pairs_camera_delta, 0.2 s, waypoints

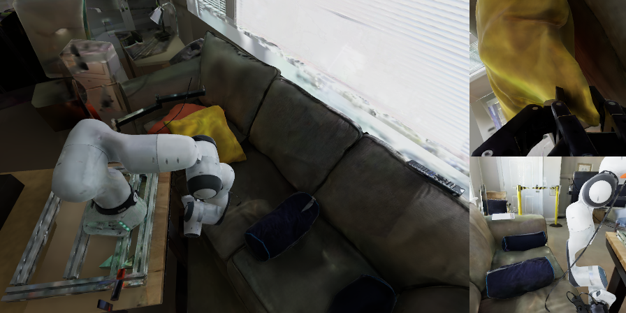R -217 119 1304, -6 -73 68, -45 63 63, 29. Camera 1353, 0 -63 -78

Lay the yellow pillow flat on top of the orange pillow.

position x=+1 y=-6 z=-8 rotation rx=-0.7 ry=+1.5 rz=-1.9 grip=-29
